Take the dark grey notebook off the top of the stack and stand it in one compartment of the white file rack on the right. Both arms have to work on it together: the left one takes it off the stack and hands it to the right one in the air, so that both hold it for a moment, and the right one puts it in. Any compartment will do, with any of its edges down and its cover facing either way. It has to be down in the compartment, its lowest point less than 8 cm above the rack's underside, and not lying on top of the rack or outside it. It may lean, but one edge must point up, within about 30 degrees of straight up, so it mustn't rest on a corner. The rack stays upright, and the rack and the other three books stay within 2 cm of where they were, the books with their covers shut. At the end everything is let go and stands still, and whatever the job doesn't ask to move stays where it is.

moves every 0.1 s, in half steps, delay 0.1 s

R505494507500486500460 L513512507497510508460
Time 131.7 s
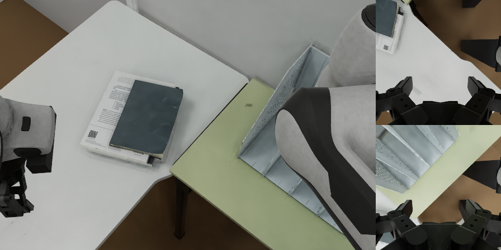C560 R556664327499600500510500400085e570579209 L436661313499600501508501400085e446580194

R511488513500472500460 L527524516493520515460
R518480522500454500464 L544542528488536525463
R526476528498440500472 L557556539483546533472
R529472535496428498481 L568570548478554540481
R531470539494420497490 L575576557476560544490
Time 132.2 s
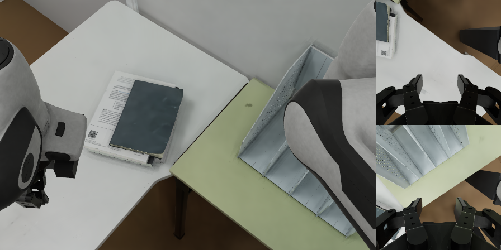C560 R559660331499600503536504407046e572578211 L443667315484599497489496401046e447577202

R530470541492416497500 L579578563474564546500
R532468541492414497500 L582580568474564548500
R532468541492412495500 L584582570474564546500
R534468541492412495500 L586582572474562546500
R533468539492412495500 L588584570474560546500
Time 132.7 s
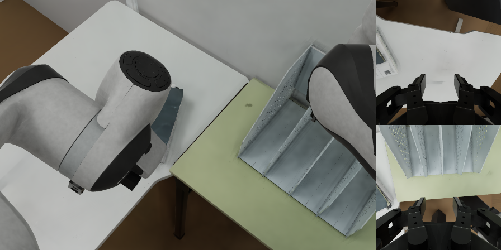C560 R565653339499600504579504439045e577576217 L457680325453588498454473416045e450572225

R535468539490412495500 L586584568474558548500
R533468539490414495500 L586584566474558548500
R533468539492416495500 L588584566476556548500
R529472535492426495500 L590584566476556548500
R525478530492436495500 L590584566476556548500
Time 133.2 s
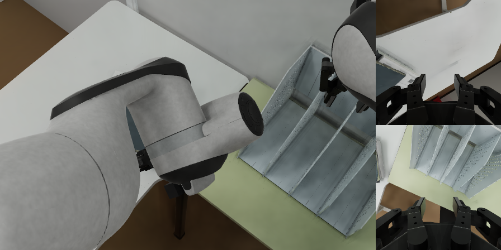C560 R570647345498600504598502482045e580575223 L471691334432573509437448442045e455575251

R520484522492452495500 L590586566478558548500
R515490515492464495500 L590586566475558550500
R511496509492476495500 L590584566475560550500
R508500503492486495500 L590584566475560552500
R506502501492490495500 L588582566477560552500
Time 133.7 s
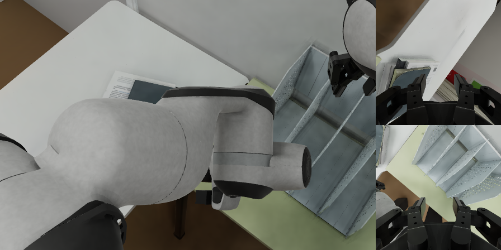C560 R573644349499600503600501508045e581574227 L489707345421551534441422480045e467591276

R506502499492494495500 L586582566477560552500
R506502499492494497500 L585578564477558552500
R506502497492496497500 L581574562479556550500
R504502498494496497500 L571562557484548545500
L562552550486540539500
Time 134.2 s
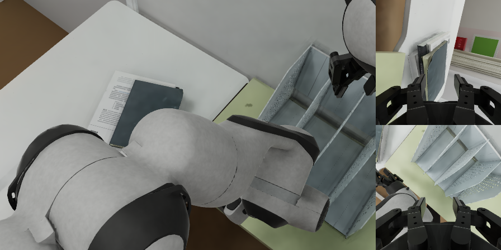C560 R574644349500600501599500510045e581574228 L504721355427535558464407511045e480606286

L547536538491530531500
L535524531494522524500
L522512522496514518500
L513504517499508512500
L507500513501504508500
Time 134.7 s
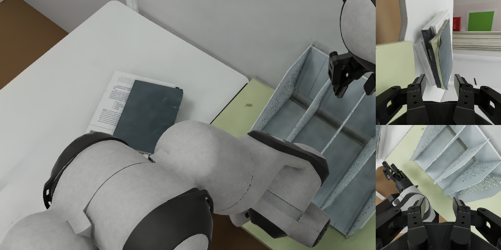C560 R574644349500600500599500511045e581574229 L510726359432530566477405520045e485613288

L505498510501502506500
L505500509501502506500
L505500509501502506500
L503502506501502506500
L504502502
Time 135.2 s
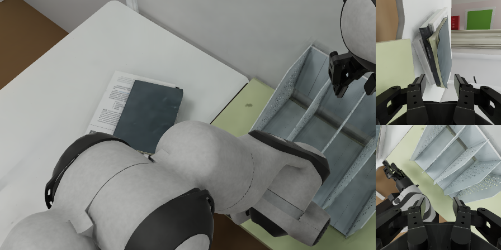C560 R574644349500600500599500511045e581574229 L510726361432529567479404520045e485614288

hold
hold
hold
hold
hold
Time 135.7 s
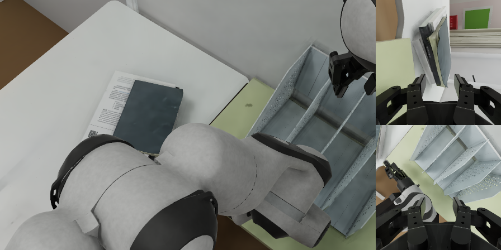C560 R574644349500600500599500511045e581574229 L511726361431528567481404520045e486615289

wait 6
L475510514
L451520528
L430530542
L417540547
L420542543
L430538540
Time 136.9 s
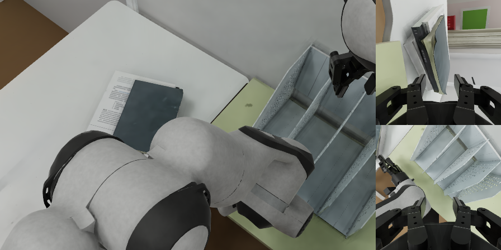C560 R574644349500600500599500511045e581574229 L499729368430526567483403519045e483616291

L443532533501500494500
L457526528501502492500
L468522523501502492500
L474520518501502492500
L479518514501500492500
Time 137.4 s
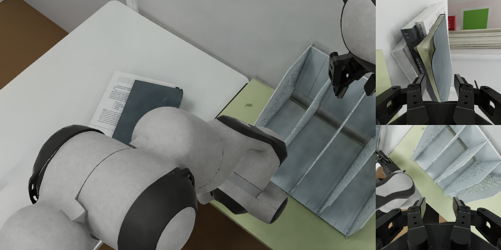C560 R574644349500600500599500511045e581574229 L490732375430526567484403520045e479616294

L483516511501500492500
L485516511501500492500
L489516507501500492500
L489516509501500494500
L487516509501500494500
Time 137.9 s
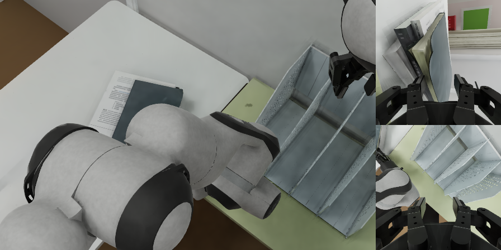C560 R574644349500600500599500511045e582574229 L488732377430526567483403520045e478617295

L487516511501500492500
L491516509501500492500
L493516505501500492500
L498514504501500492460
L500514502501500492460
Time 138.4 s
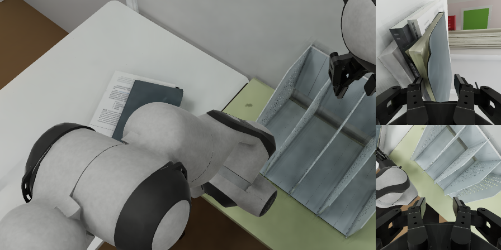C560 R574644349500600500599500511045e582574229 L486732378430526567483403520042e477617295

L498514502501500494460
L498512502501500494467
L498510502503500494476
L498506502502500496485
L498506500500500498490
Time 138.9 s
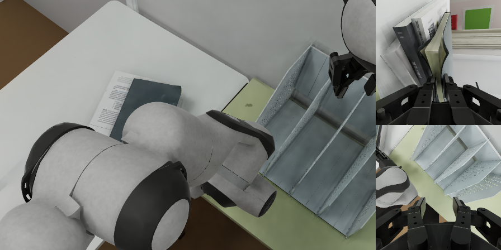C560 R574644349500600500599500511045e581574229 L486733379431527567481404519011e477617295

L498506500498500500490
L498506500498500500490
L498506500
L498506500
L498506500
L498506500
L498506500
L498504500
L498504500
L498504500
L498504498
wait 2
R479504508 L500482498507500509490
R459506514502502500500 L502462498514500517490
R428510524504502500500 L504434496521504532490
R403516531506504501500 L509410495528508543490
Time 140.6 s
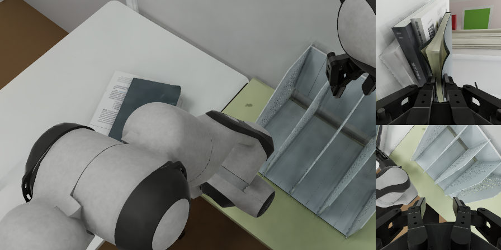C560 R571644349501600501599499511045e581573230 L485732379430522568485403516010e478617295

R380520539506504503500 L511400491519516552491
R370524542504506504500 L513396485511524559492
R365524546504506504500 L508394481496530562492
R365522548504506504500 L502390478486534565493
R365520550504506504500 L496384476480536564493
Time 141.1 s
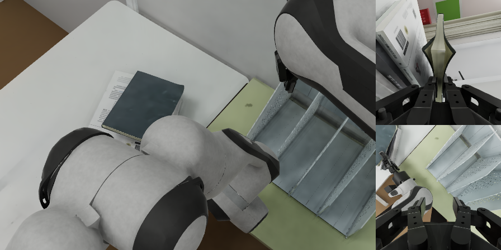C560 R549648355501600506599498511045e577572235 L485724378437502578518403517008e482616291

R365516552504506504500 L494378473476538564493
R364514556504506504500 L495378471474538564493
R364514556504506504500 L495380469472538564493
R362514558504508504500 L495382467472538564493
R360514558504508504500 L495384465472538562493
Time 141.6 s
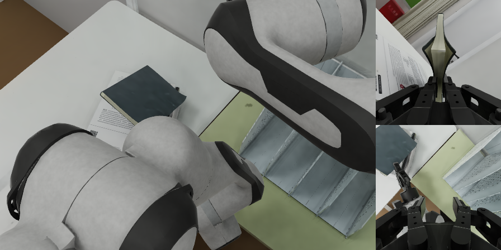C560 R528651361501600510599498510045e571571244 L483715377455500589554420527008e478605286

R358516557504508504500 L493386463472538562493
R358516557504506502500 L493386463472538562493
R358516557504506502500 L493386463473538560493
R358518557504506504500 L493386463473538560493
R358518557504506504500 L491388465475538560493
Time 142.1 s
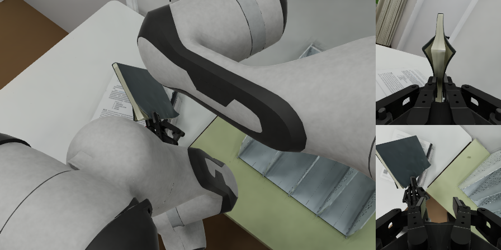C560 R503654368500599514600498508045e561572256 L480704373478513597587458525007e467588272

R360518558504506502500 L489388467475538558493
R375516555504506502500 L489394469479534552493
R389514552504506502500 L491400471484530549493
R416510545502506500500 L496412478491524537493
R436506538 L502426482497518528493
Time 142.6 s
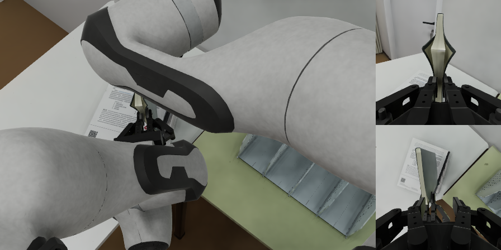C560 R483658374499599516600500507045e552575266 L477694370492529595599493511007e455577258

R457502530 L507442487505512516493
R472500522 L509452491507508509493
R481500514 L510460495510504503493
R485498511 L510462497510504501493
R485498509 L510460499512502501493
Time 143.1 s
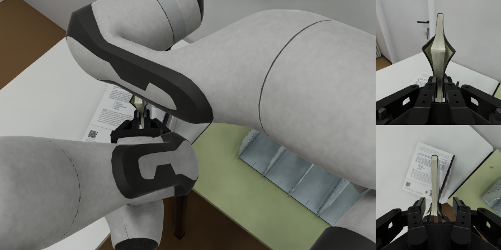C560 R479658377498599517600500507045e548577269 L477692368494532594600500506007e451575253

R485500509 L510460501512502501493
R487502507 L508462501512502501493
R494502503 L508468499510502501493
L506482497506502501493
L504492496
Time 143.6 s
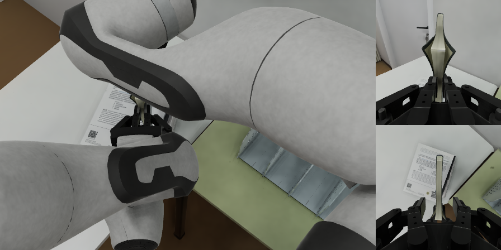C560 R477658378499599517600500505045e547578271 L478687368495528596600500505007e450574251

R504498500
R504498498 L500504500
L500506502
L500504504
L500504504
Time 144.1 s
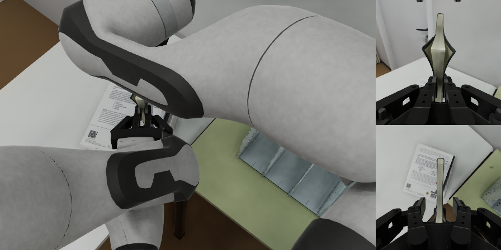C560 R477658378500599517600499505045e547578271 L478686367495527596600500505007e450574250

L500504504
L500504504
L500504504
L500504504
L500504504
L502504504
L502504504
L502502504
L502500504
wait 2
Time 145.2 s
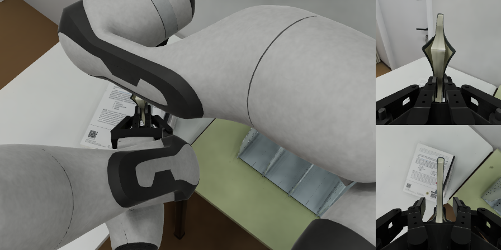C560 R477658378500599517600499505045e547578271 L478687368495527596600501505007e450574250

hold
hold
hold
hold
hold
hold
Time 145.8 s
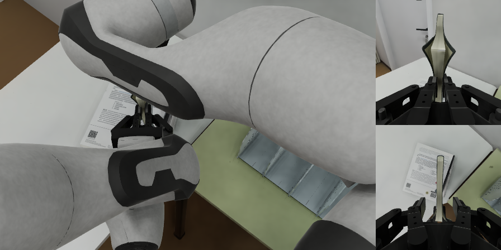C560 R477658378500599516600499505045e547578271 L478687368495527596600501505007e450574250

hold
hold
R499520508502500500490
R499538514504502500490
R500550520504502500494
R498554526
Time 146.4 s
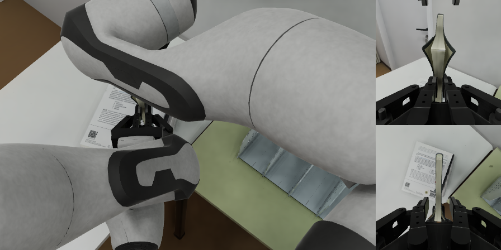C560 R478661377500599516600499505034e547578271 L478687368495527596600501505007e450574250

R493550530504504502500
R491544529506504503500
R492536527506504503500
R492528525506504503500
R492524523504504502500
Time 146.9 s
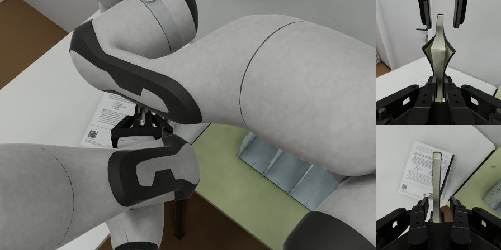C560 R479668379501599517600499505035e546579273 L478687368495527596600501505007e450574250

R492524525504504502500
R492526525504504502500
R492526525506504503500
R492522523506504503500
R492518521
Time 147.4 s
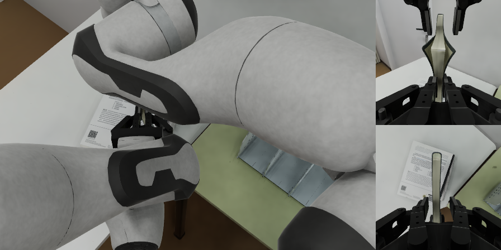C560 R479670380501599517600499504035e545580274 L478687368495527596600501505007e450574250

R492512519504502502465
R492510519504502502465
R492508519504502502469
R492510519504502502478
R494510518502502502486
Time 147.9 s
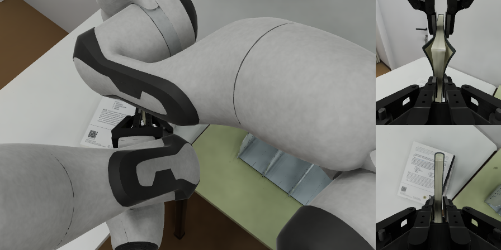C560 R478671380500598518600499504009e545580274 L478687368495528596600501505007e450574250

R496508518502502500491
R496506518502502500491
R498506518502502500491
R498504518
R498504518 L500496500
R498504518 L500496500
R498504518 L500496500
R498504518 L500496500
R498504518 L500496500
R499504516 L500496500
R499504516
R499504516
R499504516
R499504516
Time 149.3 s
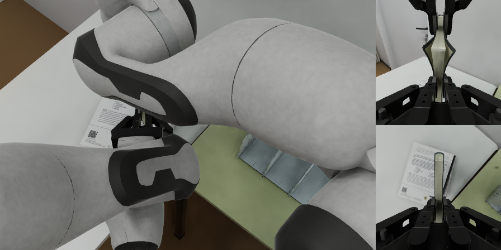C560 R478671380500598518600500503009e545580274 L478687368495528596600500505007e450574250

R499504516
R499504516 L500496498502500500528
R499504516 L500496498500500500528
R499504516 L500498498500500500526
R495500510 L500506496498500500518
R490490501 L499518494496500502509
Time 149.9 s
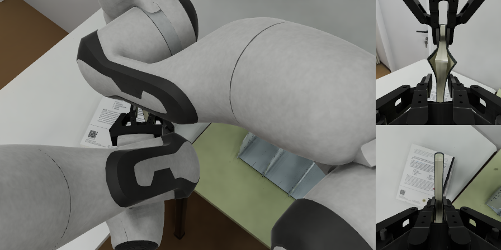C560 R479674383501598519600499502009e544581276 L478684369495526597600499505034e450574250

R488484495 L499522492
R493484491 L499520494
R499490492 L500516498
R505494490 L502510502
R509498491 L502508504
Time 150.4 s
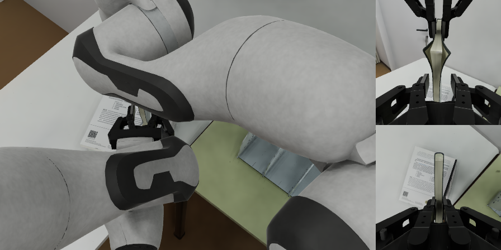C560 R477672384499598520600500503009e543581276 L478686367495527596600500505035e450573249

R509498491 L501504506
R509498491 L501502506
R507498493 L501500506
R505498494 L501492484
R505498494 L504488460
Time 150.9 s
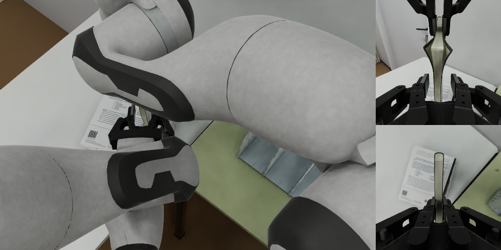C560 R477672383500598519600499503009e544581276 L478687367495527596600500505035e450573249

R502500496 L496480431500498500500
R502502496 L484470408
R522504478498508502491 L454464409502492502500
R542504462496516502491 L427460419504488502500
R537502463496514502491 L435466442504488502500
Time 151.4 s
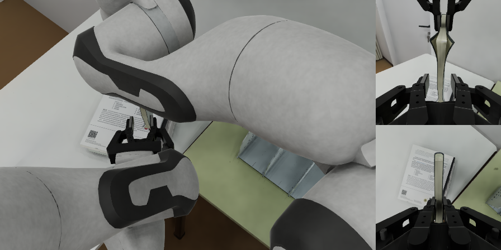C560 R479672381501598518600499499009e545580274 L475686357492530595600499509035e447572243

R548498452496518504491 L443472459506490503500
R555496443496522504491 L455478470504492502500
R562498435493526505491 L460484476504494502500
R569498428493528505491 L470486479504496502500
R571498424491528505491 L478488482
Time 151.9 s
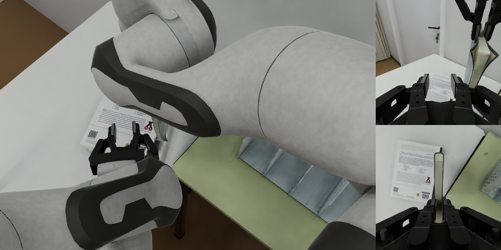C560 R489672373503599515599499485009e551576267 L468684354487529595599499513035e443571236

R573498422491530507491 L485488485e498498474
R552496438493522505491 L487488487e500500474
R552496438493522505491 L489490487
R554498437493526507491 L493492485
R560498431493528507491 L495492488
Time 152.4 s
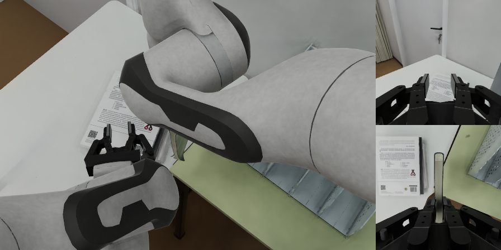C560 R501672361504599510595499470009e558573258 L466683353486528595599500514035e443571234

R549498446495522508491 L499492490
R551496442495522508491 L499494494
R554496439493526507491 L500496498
R560496431493530507491
R547496444493522505491
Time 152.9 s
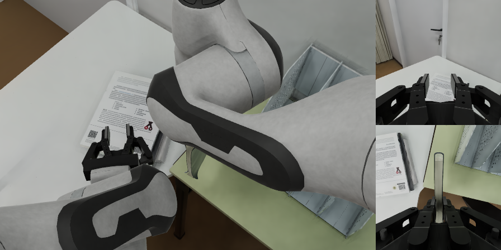C560 R512672351504600505589499454009e565571249 L466682351487527595599500514035e443571231

R551496446495522508491 L500502504
R557498447493524507491 L500502504e514500501
R559500451493526507491 L500504504e516500501
R569506472493524505491 L502504502
R575512493495522506491 L502506502
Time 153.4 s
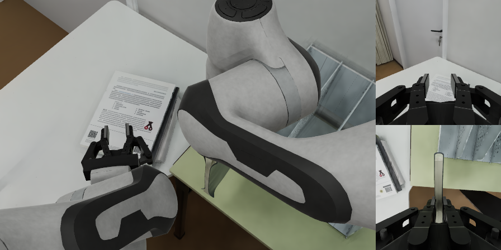C560 R523673343503600501582498443009e571571241 L466682351486526596599501514035e444571231

R556512503495516506491 L504506502
R550518527498510504491 L504506502
R544522548 L502506502
R544526566498498502491 L502506502
R549532585 L502504502
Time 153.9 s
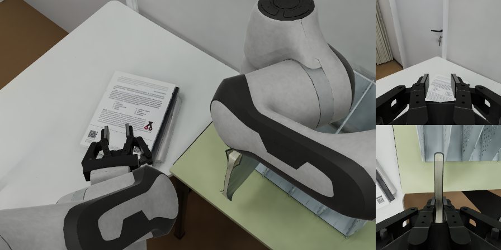C560 R536676344502600498575497434009e572571240 L466682351486527595599500514035e444571231

R551534599500494498491 L502502504
R552536609 L504500504
R534528589502494498491 L502498504
R536528592502494498491 Le512500495
R538528594502494498491 Le512500495
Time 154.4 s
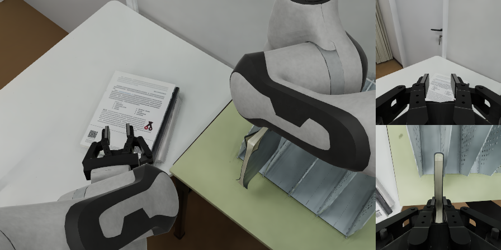C560 R545680354503600496575495434009e569571249 L466682352487527595599500514035e445571232

R545530602502494498491
R536526588502494498491
R536532590500494498491
R532534587500494500491
R532534587502494500491
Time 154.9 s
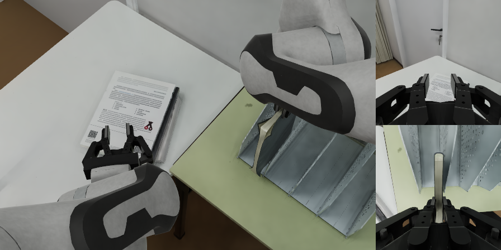C560 R554685365505600495575493434009e566573260 L466682352487527595599500514035e446571231

R521528574502494502491
R516532566502494502491
R511532557504494502491
R509532555504494502491
R507530551504494502491
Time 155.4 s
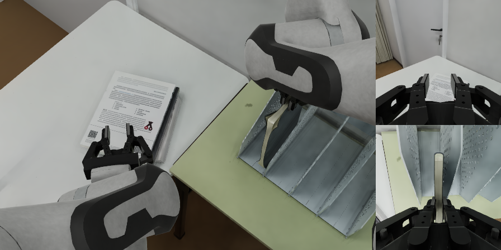C560 R558690371506600494575491435009e564574267 L466682352487527595599500514035e446571231

R506528545504494502491 Le513500493
R502528540504494502491 Le513500493
R501528536504494504491
R499526534504496504491
R499524534506496505491
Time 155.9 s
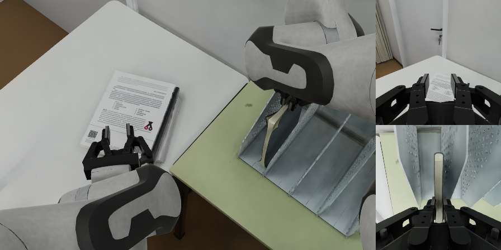C560 R559693373506600493575491435009e562576271 L466683352487527595599500514035e448571231

R499522534506494503491
R499518532506494503491
R499514530504494502491
R499512528504494502491
R497510528504494502491
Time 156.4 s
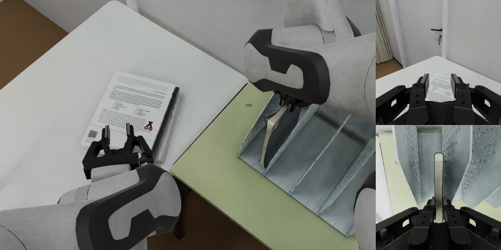C560 R559695373506600494575491435009e562576272 L466682352487527595599500514035e448571231

R497508530504494502491
R497508530504494504491
R500508526504496502491
R500508520
R501504512
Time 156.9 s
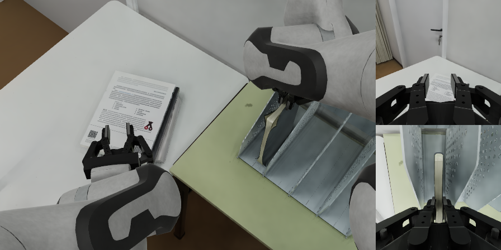C560 R559696376505600495577493436009e562577273 L466682352487527595599500514035e448571230

R501502506
R502504502
hold
hold
hold
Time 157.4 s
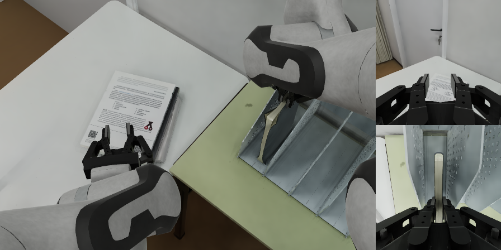C560 R559696377505600495577493436009e561577274 L466682352487527595599500514035e448571230

R500502500500500500517
R500502500500500500517
R500502498500500500516
R500500496500500500508
R499498494
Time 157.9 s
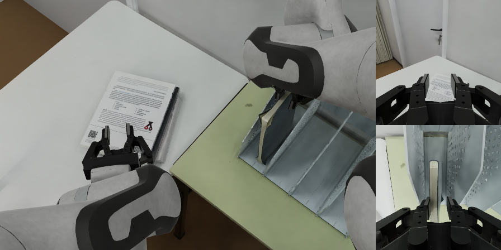C560 R559697378505600496577493436026e561577275 L466682352487527595599500514035e448571230

R499496494
R499496494
R499496494
R499496494
R499496494
R499496494
R499462494
R499430494
R499386494
R499356492
